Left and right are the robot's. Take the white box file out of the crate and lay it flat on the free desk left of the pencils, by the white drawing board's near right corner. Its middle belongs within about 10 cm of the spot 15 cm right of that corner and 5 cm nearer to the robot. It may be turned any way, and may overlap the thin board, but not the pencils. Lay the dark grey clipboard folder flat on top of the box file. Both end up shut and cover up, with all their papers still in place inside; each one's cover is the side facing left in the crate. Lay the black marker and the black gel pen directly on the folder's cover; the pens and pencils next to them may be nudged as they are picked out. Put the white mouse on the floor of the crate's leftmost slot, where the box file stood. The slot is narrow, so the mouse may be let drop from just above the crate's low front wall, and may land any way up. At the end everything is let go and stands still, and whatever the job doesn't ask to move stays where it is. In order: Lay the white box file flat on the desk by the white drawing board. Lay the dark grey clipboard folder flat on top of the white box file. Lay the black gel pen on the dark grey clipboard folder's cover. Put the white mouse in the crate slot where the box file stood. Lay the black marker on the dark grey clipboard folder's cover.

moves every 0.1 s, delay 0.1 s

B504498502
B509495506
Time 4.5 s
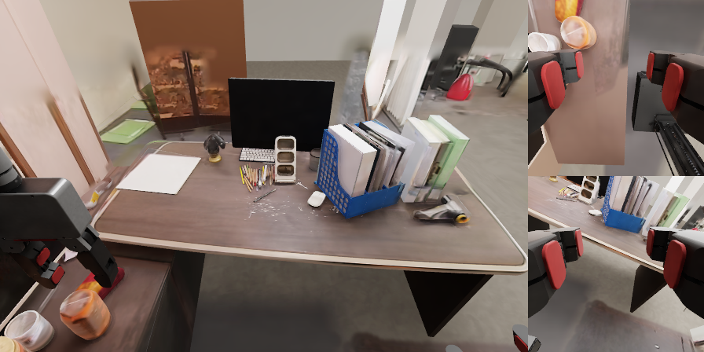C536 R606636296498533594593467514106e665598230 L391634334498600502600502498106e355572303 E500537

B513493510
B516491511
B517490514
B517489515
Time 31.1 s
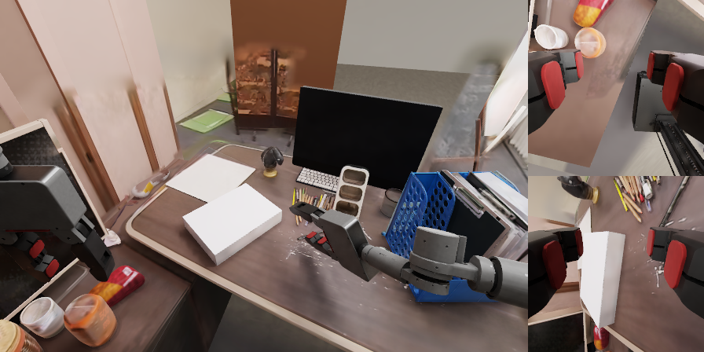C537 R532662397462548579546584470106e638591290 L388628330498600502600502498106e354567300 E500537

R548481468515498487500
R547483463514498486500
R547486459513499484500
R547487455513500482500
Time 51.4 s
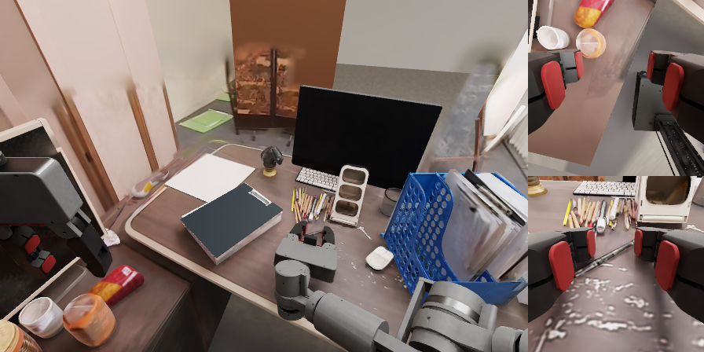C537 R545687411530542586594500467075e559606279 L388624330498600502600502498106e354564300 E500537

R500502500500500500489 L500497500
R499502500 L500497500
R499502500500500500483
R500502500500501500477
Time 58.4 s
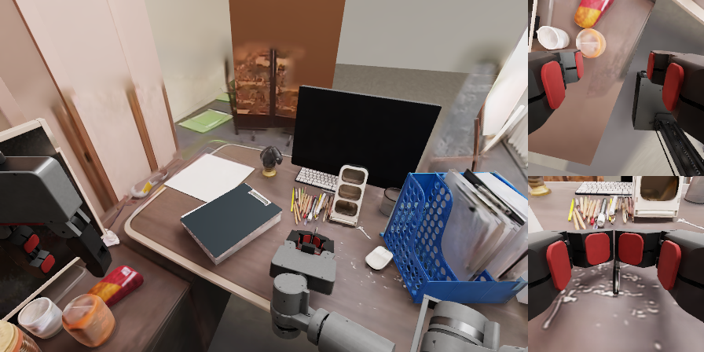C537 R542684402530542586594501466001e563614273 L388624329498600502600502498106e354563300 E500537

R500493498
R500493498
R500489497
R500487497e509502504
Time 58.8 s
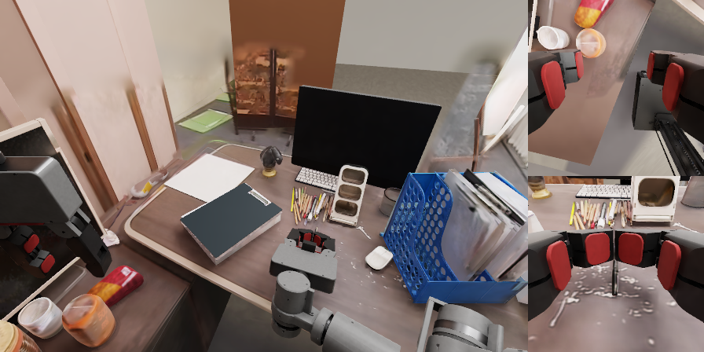C537 R541680400530542585594501466001e565615273 L388624329498600502600502498106e354563300 E500537

R500487497e508501506
R500488497
R500487498
R499492499
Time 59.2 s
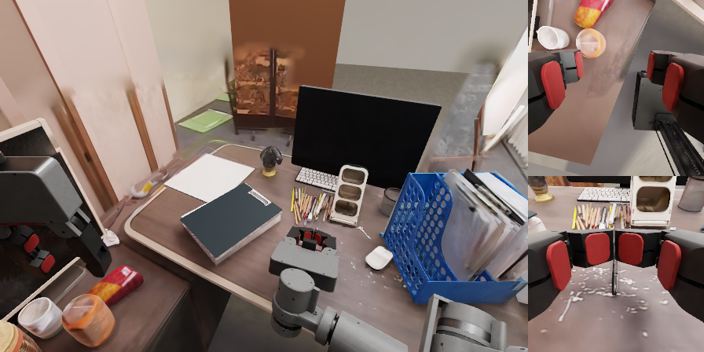C537 R541676398530543585594501466001e568616274 L388624329498600502600502498106e354563300 E500537

R500498499
hold
hold
hold
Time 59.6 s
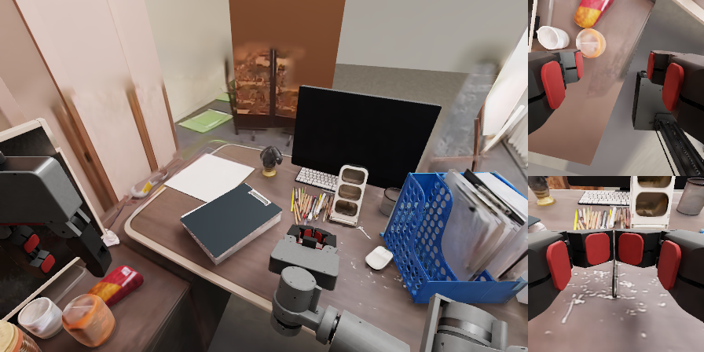C537 R541674398530542585594501466001e568616274 L388624329498600502600502498106e354563300 E500537

hold
R500507501500500500518
R500512501500500500518
R500513501500500500516
R500512500500500500495
R500507500
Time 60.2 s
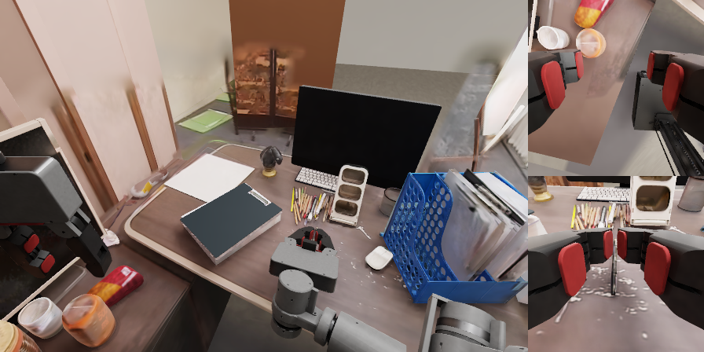C537 R542678399531542585594500466022e567616274 L388624329498600502600502498106e354563300 E500537

R499506501500500500514
R499508501500500500516
R500508500
R500507500500500501506
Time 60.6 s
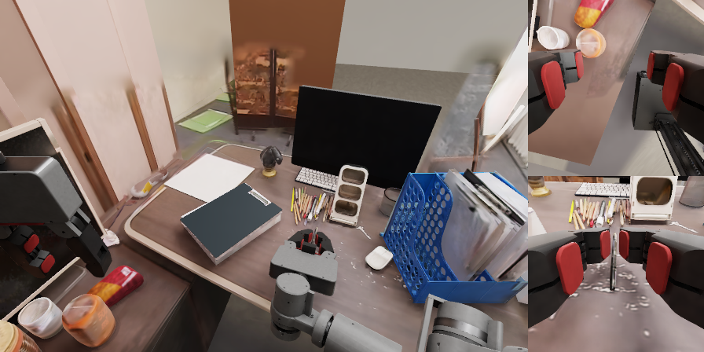C537 R542682399531543585594500466026e566615273 L388624329498600502600502498106e354563300 E500537

R500507501500500500510
R499507501
R499505501500500500509
R499504501e502500503
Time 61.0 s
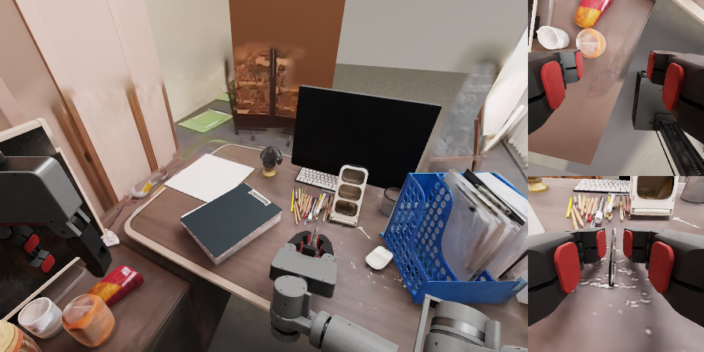C537 R542684399531543585594500466038e565614273 L388624329498600502600502498106e354563300 E500537

R500504500
R499504500500500501516
R499504500
R500504500
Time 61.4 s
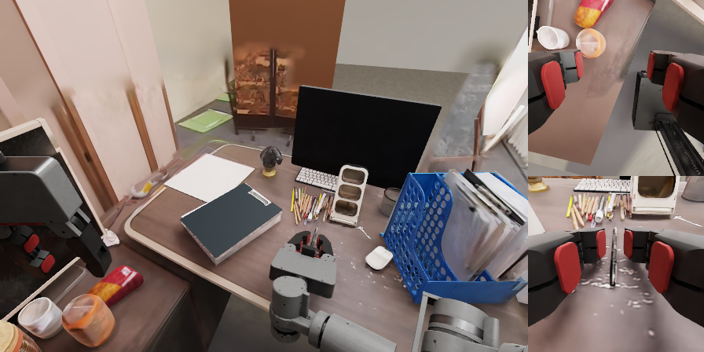C537 R542686399531543585594500466029e564614274 L388624329498600502600502498106e354563300 E500537

R500504500500500500517
R500503500
R499502500
R500503500500500500508
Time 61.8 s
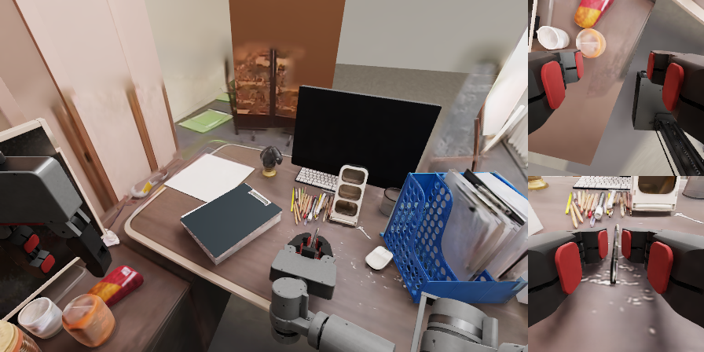C537 R542687399531543585594500466037e564613274 L388624329498600502600502498106e354563300 E500537

R500503500
R499502500500500500506
R499503500
R499502500
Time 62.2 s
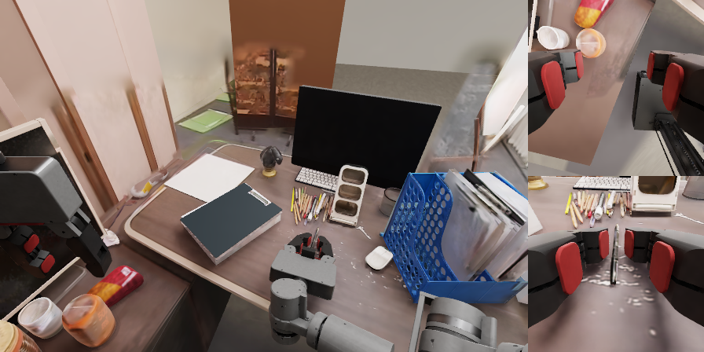C537 R542687399531542585594500466036e563613274 L388624329498600502600502498106e354563300 E500537

R499502500
R500503500
R500502500500500500506
R499503500
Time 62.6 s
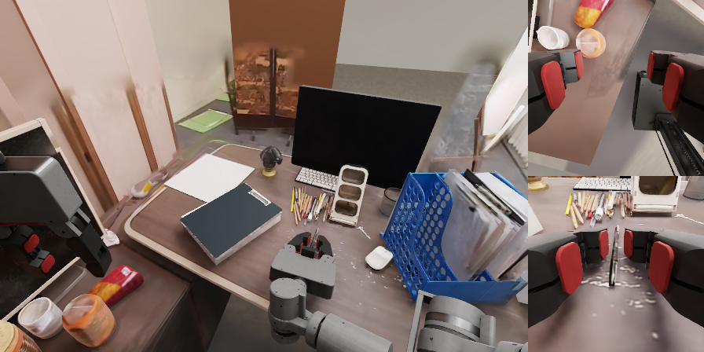C537 R542687400531542585594500466032e562612274 L388624329498600502600502498106e354563300 E500537

R499503500500500500506
R499502500
hold
hold
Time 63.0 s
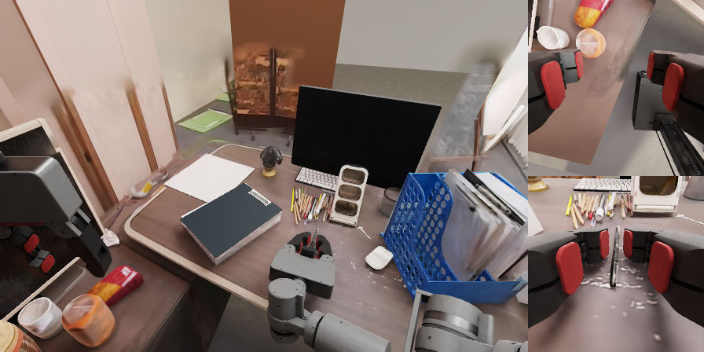C537 R542687400531542586594500466034e561612274 L388624329498600502600502498106e354563300 E500537

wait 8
R500501500505499499500
R500500499509498497500
R499499498510498496500
R498501499511498496500 L500502500
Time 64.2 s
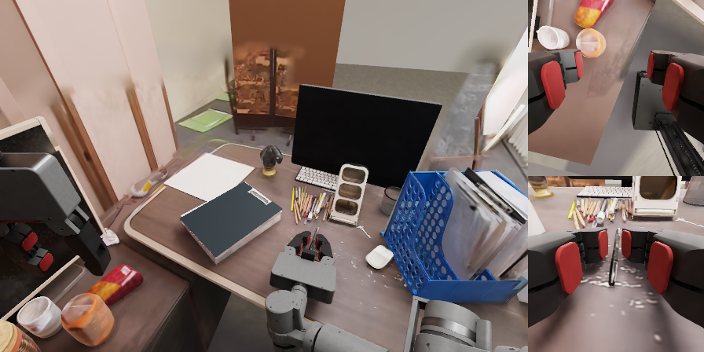C537 R542686400530534589595501468035e560614272 L388622329498600502600502498106e355563301 E500537

R499502499508499497490
R498503499505500498500 L500498500
R500504499502500499511 L500495500
R500504500500500500489e498498494 L500492499e500492500
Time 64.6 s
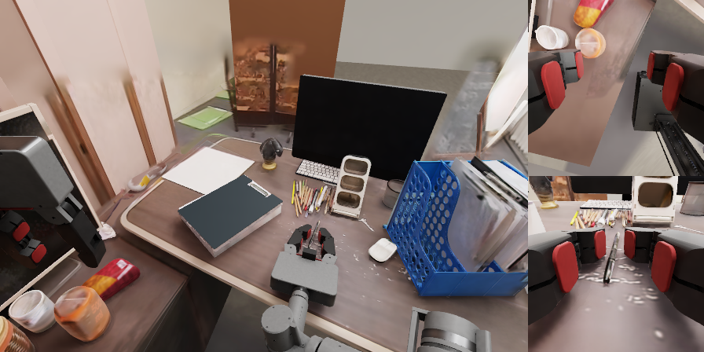C537 R546680401531524592595501468027e564618270 L392618332498600502600502498106e360560304 E500537

R500501500500500500488e495492494 L500491499
R499499500500500500492e497492496 L500491500
R499500500500500500496e499493497 L500493500
R500501500500500500494e499493498 L500496500
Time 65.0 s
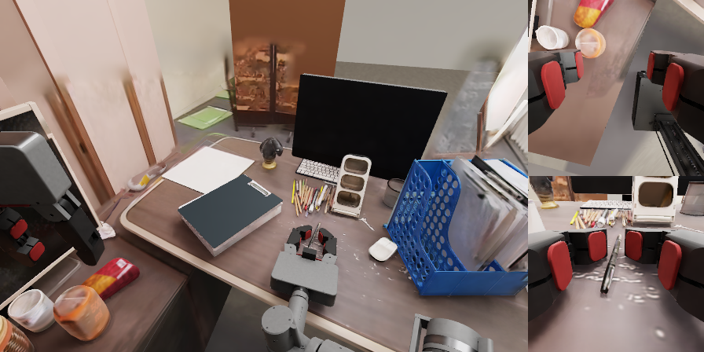C537 R545678402530524592595501469005e562618270 L391615333498600502600502498106e359558305 E500537

R500502500e499492498
Re499492498
R500494499e499493497
R499488498e505497495
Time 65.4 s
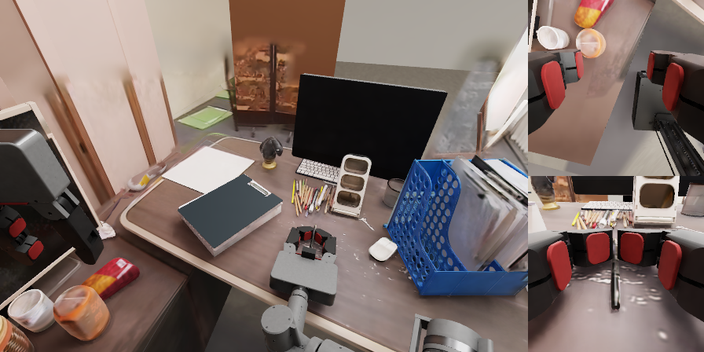C537 R544678402530523592595501469002e563619269 L391615333498600502600502498106e360557306 E500537

R499485497
R500486498
R501487498
R501485498
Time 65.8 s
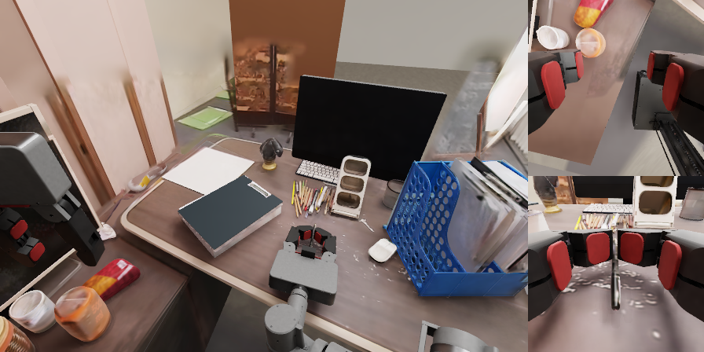C537 R545675400530524592595501469002e566622266 L392616332498600502600502497106e361559305 E500537

R501485498
R501487498
R501492499
R501497500
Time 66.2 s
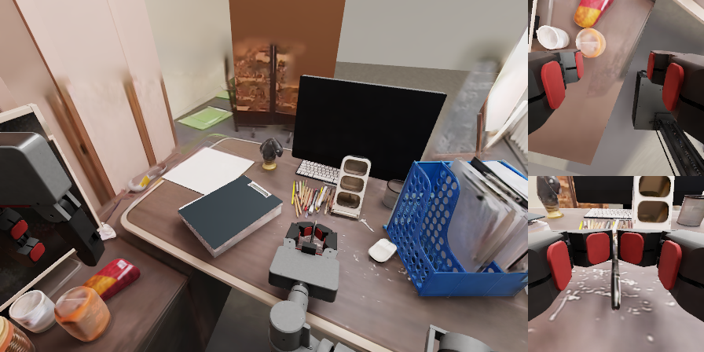C537 R545670399530524592595501469002e569624265 L392616332498600502600502497106e361559305 E500537

R501498500
R501498500
hold
Re502497503
Re502497503
hold
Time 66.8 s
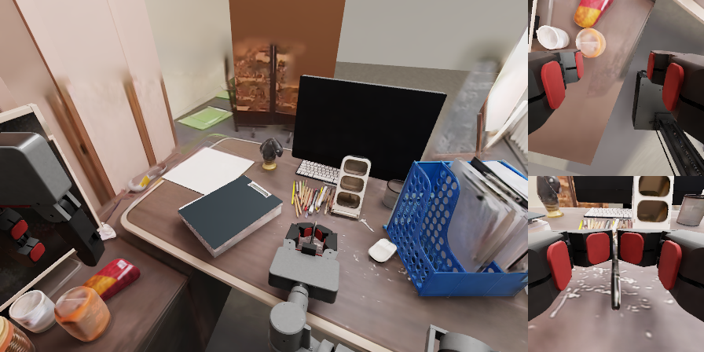C537 R545671398530525592595501469002e569624265 L392616332498600502600502497106e361559305 E500537

hold
hold
hold
R491483503500497500499
R482466505500494500499
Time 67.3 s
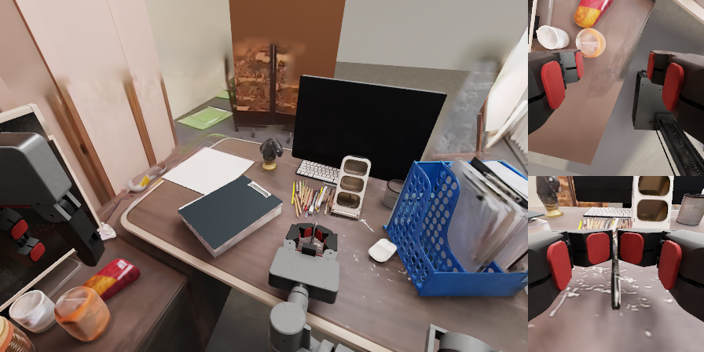C537 R544670398530525592595500469002e570624265 L392616332498600502600502497106e361559305 E500537

R473466507500491500499
R465469509500488500499
R456475511499483500499
R448480513499480500499e527499518
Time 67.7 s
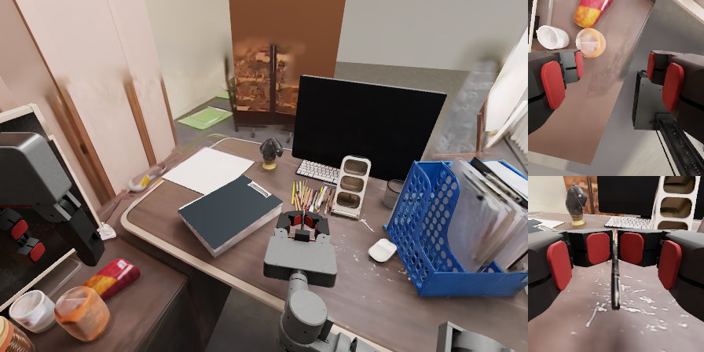C537 R532656402515525596599501484002e577626267 L392616332498600502600502497106e361559305 E500537

R445484514500481500499e522495521
R444487514500482500499
R442492514500483500499
R442497515499484500499
